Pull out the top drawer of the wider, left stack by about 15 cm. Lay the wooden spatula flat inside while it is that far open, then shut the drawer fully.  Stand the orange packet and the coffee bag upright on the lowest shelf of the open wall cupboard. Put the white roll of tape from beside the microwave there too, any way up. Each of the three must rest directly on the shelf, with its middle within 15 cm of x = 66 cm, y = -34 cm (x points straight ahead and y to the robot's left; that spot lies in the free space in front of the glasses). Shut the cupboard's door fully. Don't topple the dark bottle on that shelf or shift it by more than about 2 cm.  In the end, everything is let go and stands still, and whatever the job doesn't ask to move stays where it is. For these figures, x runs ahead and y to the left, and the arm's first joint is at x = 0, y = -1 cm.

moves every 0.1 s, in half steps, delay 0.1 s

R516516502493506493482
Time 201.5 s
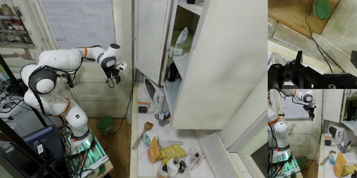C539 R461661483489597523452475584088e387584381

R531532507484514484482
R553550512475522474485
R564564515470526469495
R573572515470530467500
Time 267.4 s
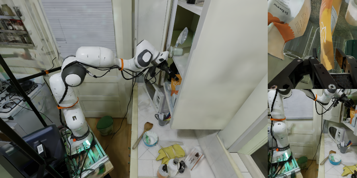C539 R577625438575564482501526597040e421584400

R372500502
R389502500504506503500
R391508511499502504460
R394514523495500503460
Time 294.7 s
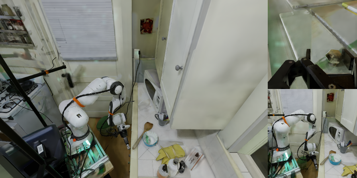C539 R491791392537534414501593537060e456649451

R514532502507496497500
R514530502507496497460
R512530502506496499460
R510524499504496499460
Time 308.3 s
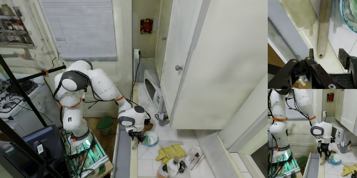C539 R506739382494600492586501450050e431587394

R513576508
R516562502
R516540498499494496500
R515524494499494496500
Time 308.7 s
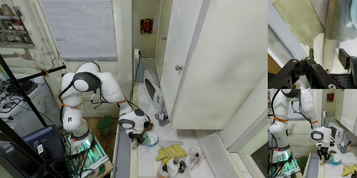C539 R505749385493599492585502448050e440592398

R513512494499494496500
R511506494501494496500
R511506494501494496460
R509506495501494496460
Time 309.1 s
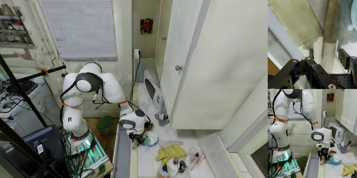C539 R506751385493599492586502448048e442593398

R507506495501496496460
R503506494498498498463
R499504496498498500472
R497504495500500500476
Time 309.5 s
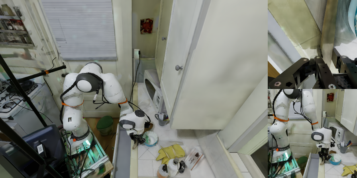C539 R508751385495600492587500450023e443593399

R497504495500500500477
R497504495500500500477
R494504497
R494504497
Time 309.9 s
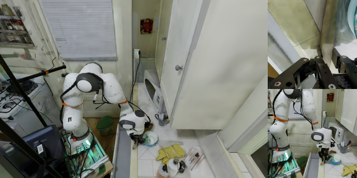C539 R508751384496600492587500450023e443593399

R494504497
R494504497
R488482496
R484460498
R476432499
R467404505
R462380515
R457364520
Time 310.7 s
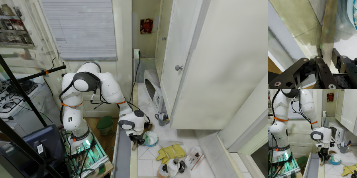C539 R506747381495599491587500451023e438591397

R462388523
R469418520
R477448517
R482468514
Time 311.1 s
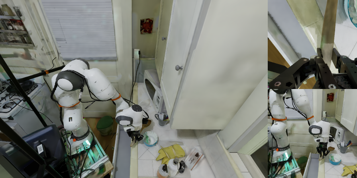C539 R503735382495600492588500452023e425585393

R488476512
R492476511
R495476509
R497478506
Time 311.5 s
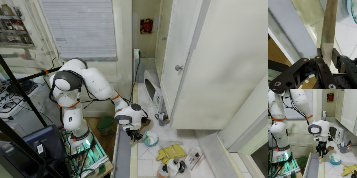C539 R501734383495600492587500451023e423584392

R497486504
R498494500
hold
R500504500
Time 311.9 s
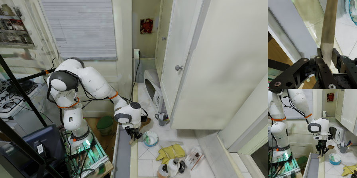C539 R501731384496600492587500450023e419584391

R502506500
R504504499
R504504499
R504504499
R504504499
R504504499
R504504499
R485508494500488500490
R467512487500476500490
R446514482502464498490
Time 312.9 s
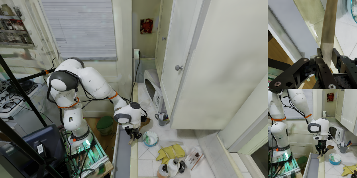C539 R500732384495599491588500452023e419584391

R434514480505456497490
R426510479507452495490
R424504481509452493490
R422510483509450491490
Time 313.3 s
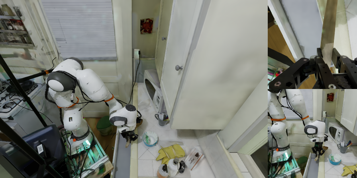C539 R491736381495599490595502469023e417583389

R422518483509450491490
R435540489509458491490
R449560493507466491490
R462570495505472493490
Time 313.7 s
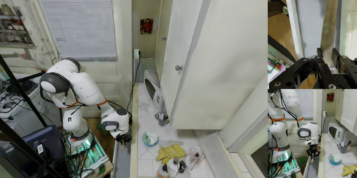C539 R481740378499600492600500490023e415583387

R475586492503480496490
R486598488500486498490
R492604487498490498490
R494612487496490499490
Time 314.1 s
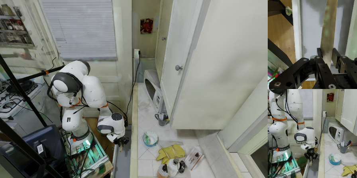C539 R477749379502600495600498498023e425585390

R498614488498492500490
R502614488498494500490
R508614489498494498490
R510616489
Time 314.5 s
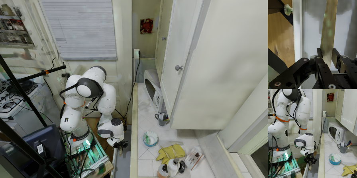C539 R475765379503600494600497501023e449598392

R509612493
R515612494
R521604495
R525592496
